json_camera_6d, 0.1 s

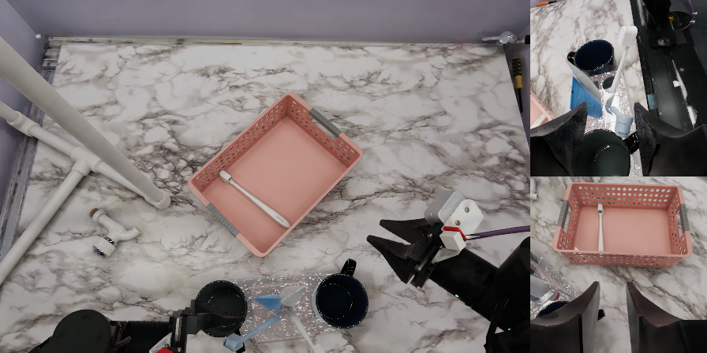R 169 79 537, -71 -50 49, 67 -70 25, 26. L -45 229 520, 99 8 14, -6 98 -16, 46. Camera 756, 0 -34 -94
{"right": {"position": [0.169, 0.079, 0.537], "rotation": [-0.214, -0.509, -0.833, 0.669, -0.698, 0.255], "gripper": 0.026}, "left": {"position": [-0.045, 0.229, 0.520], "rotation": [0.151, -0.152, -0.977, -0.059, 0.985, -0.162], "gripper": 0.046}}

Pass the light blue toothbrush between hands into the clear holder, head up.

{"right": {"position": [0.168, 0.080, 0.536], "rotation": [-0.214, -0.510, -0.833, 0.668, -0.699, 0.256], "gripper": 0.027}, "left": {"position": [-0.068, 0.222, 0.494], "rotation": [0.195, -0.186, -0.963, -0.130, 0.968, -0.213], "gripper": 0.047}}
